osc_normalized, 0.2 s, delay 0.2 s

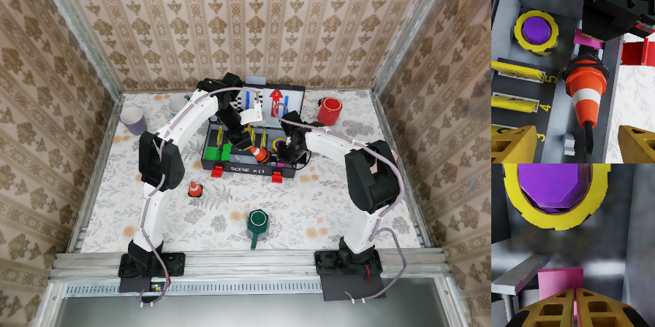R 349 -134 48, 21 16 -96, -12 -97 -19, 0. L 378 -2 151, -9 -51 -85, -99 -7 15, 54. Camera -159 8 901, 51 0 -86, -1 -100 -1

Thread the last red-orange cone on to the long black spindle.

[0.000, 0.000, 0.000, 0.000, 0.000, 0.000, 0.99, -0.051, 0.113, -0.009, 0.085, -0.052, -0.008, -0.15]
